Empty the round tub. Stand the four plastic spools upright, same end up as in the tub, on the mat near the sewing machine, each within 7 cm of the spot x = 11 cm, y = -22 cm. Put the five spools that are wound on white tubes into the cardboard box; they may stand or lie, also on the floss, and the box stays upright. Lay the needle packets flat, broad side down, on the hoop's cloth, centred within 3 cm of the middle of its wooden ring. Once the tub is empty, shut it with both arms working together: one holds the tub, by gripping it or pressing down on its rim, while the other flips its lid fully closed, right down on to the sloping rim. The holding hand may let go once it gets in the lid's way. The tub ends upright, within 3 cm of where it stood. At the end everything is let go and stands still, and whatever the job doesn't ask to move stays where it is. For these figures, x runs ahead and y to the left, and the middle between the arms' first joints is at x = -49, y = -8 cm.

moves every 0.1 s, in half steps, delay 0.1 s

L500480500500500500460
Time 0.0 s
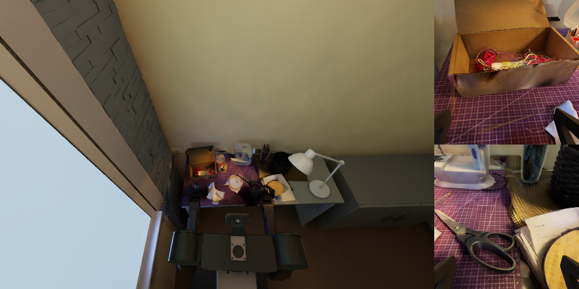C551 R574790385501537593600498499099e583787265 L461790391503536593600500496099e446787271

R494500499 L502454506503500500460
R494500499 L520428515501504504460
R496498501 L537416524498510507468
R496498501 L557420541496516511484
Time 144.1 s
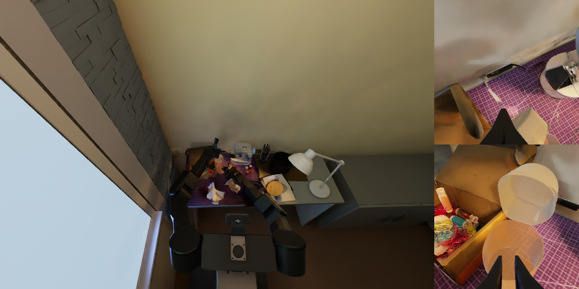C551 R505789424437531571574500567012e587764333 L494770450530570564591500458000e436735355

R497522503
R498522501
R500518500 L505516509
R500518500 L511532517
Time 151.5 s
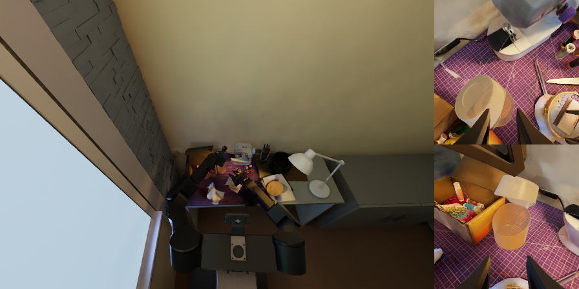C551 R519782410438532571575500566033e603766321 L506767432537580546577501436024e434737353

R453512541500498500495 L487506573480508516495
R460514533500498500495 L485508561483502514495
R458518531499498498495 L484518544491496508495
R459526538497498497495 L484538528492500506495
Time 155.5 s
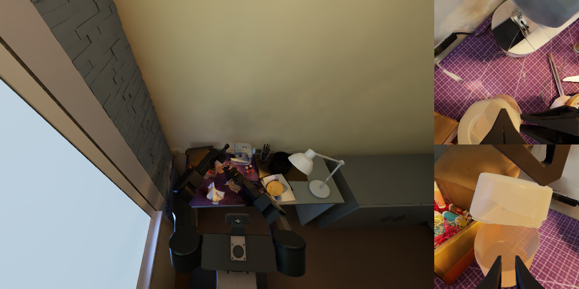C551 R506792425437531571575499567013e587764333 L507777435532588536574501432000e441732358

R524484473503500503527 L479512494
R541474459503500503516 L480518488
R560456456 L480522482
R549446468507500505500 L482522478
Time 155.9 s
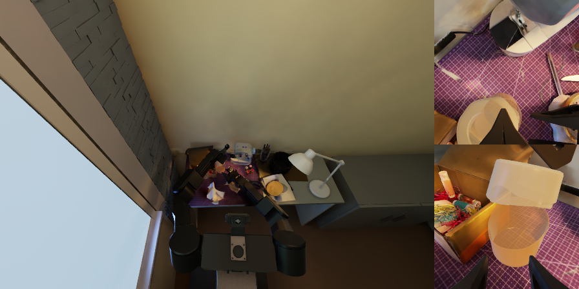C551 R509793418437534569574499568039e591766329 L507777434532588536574501433000e441733357

R538434474508500506500 L482524481
R532434476507502505500 L482522484
R535436477507502505500 L482522484
R530450483505500506500 L481522487
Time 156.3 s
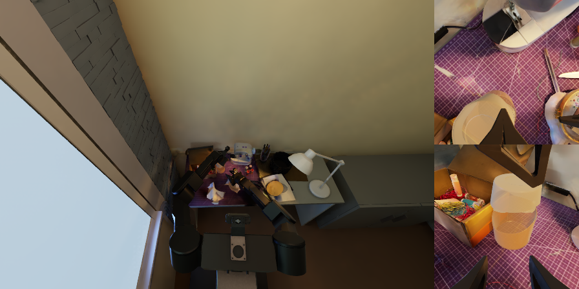C551 R515786411436534569573499568039e600767323 L508779431532588536574501433000e440736356

R527454489507500505500 L480522488
R526460491505502503500 L478522489
R526462491505502503500 L478522489
R522466495504502505500 L478522492
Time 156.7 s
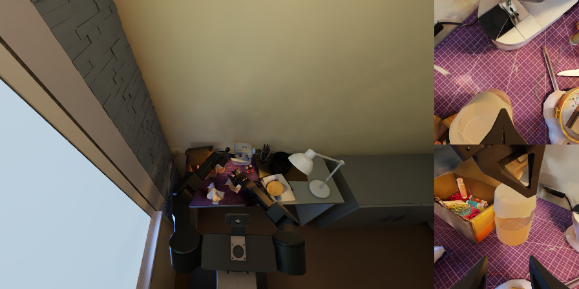C551 R518783408436533569573499568039e603766320 L508781430532588535574500432000e440737355

R518470500504502505500 L480522491
R515474503505502503500 L480526488
R517478505505504503500 L480524488
R517478505504504502500 L478526489
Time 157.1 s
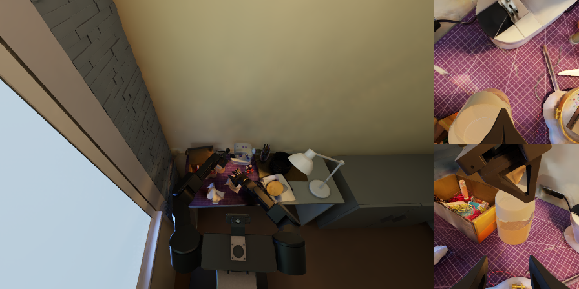C551 R518782408436533569573500568039e605766320 L508782430532588535574500433000e439738355

R514478504 L480524491
R514476504505502503500 L480524491
R512482506 L480522491
R507492502 L479516494
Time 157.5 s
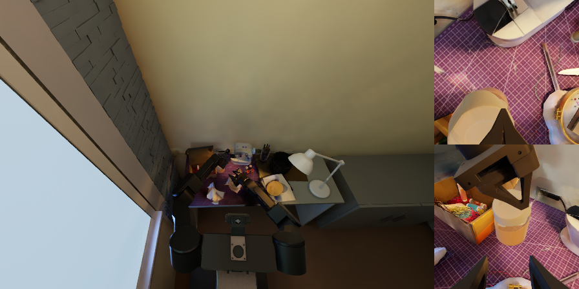C551 R520780408436532570574499568039e605766319 L508784429532588536574500433000e439739354

R501494502 L479516494
L479516494
L482512494
L489508496
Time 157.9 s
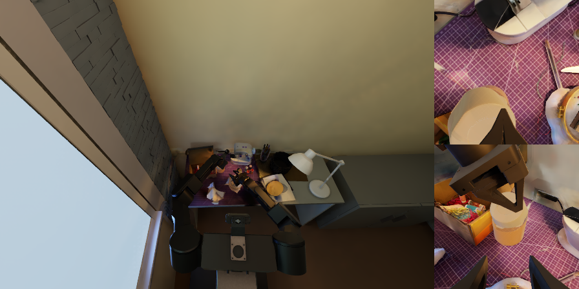C551 R520779408436531571574499567039e605766319 L507785429532588536574500433000e438739354

L493508498
L494506499
L494506499
L496506498
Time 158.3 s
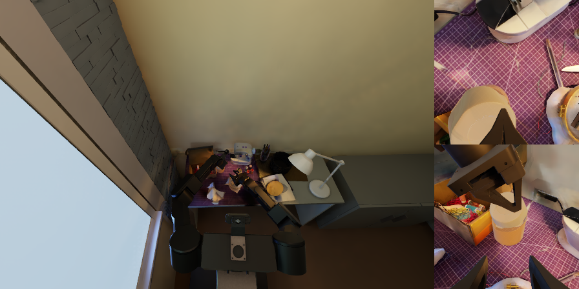C551 R520779408436531571574499567039e605766319 L506785429532588536574500433000e438739354

L496504498
hold
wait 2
L499490498
L499480498
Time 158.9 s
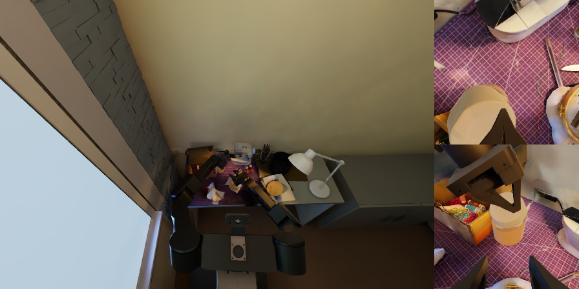C551 R520779408436531571574499567039e605766319 L506785428531588535574500433000e437739353

L499464496
L498450494
L500432474510496490540
L497422458519490485540
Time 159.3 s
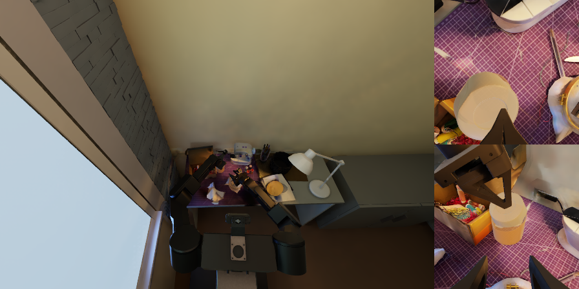C551 R520779408436531571574499567039e605766319 L502780426529588537578500437013e433740351

L498438447519494485528
L506456454515500487508
L512458467515500490500
L509460477514498491500
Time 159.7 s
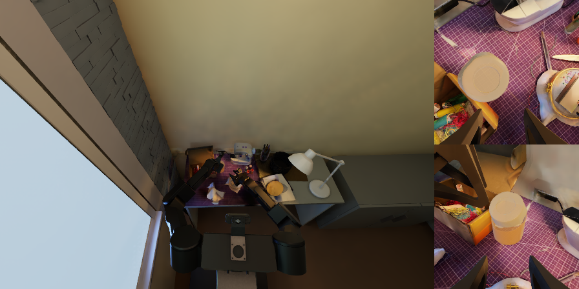C551 R520779408436531571574499567039e605766319 L499775417532583545581500442040e425745345

L506464482511500491500
L507472489508500494500
L505474493509500495500
L508474494509500495500
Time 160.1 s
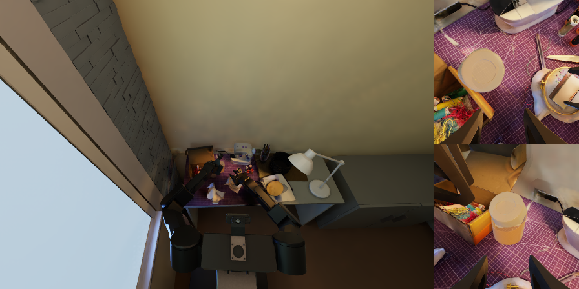C551 R520779408436531571574499567039e605766319 L499772414534581549582500443040e423747342

L505474491506498495500
L504474492508498494500
L505474491509500495500
L503478495506500498500
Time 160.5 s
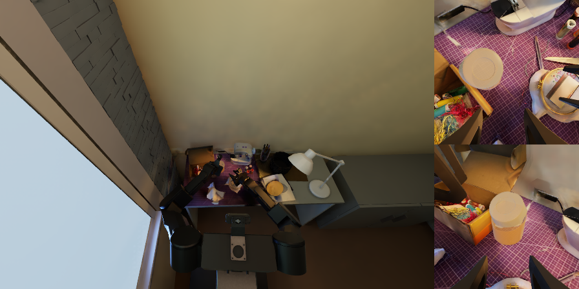C551 R520779408436531571574499567039e605766319 L498771412534578552584500445040e421748340

L508480501
L509480505505502496500
L509480505
L508482504
L508482504
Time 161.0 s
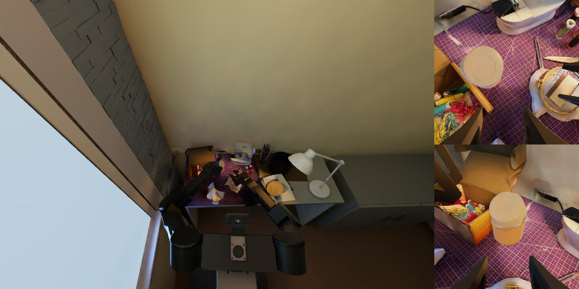C551 R520779408436531571574499567039e605766319 L498770411534578552584500445040e421748339

L508482504
L508486504
L507492502
L506494501
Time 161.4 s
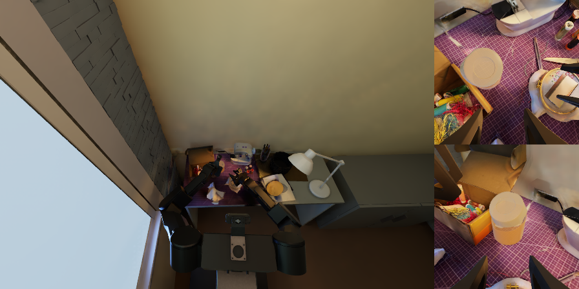C551 R520779408436531571574499567039e605766319 L498770411535577553584500445040e421748339

L506496501
L504498499
hold
hold
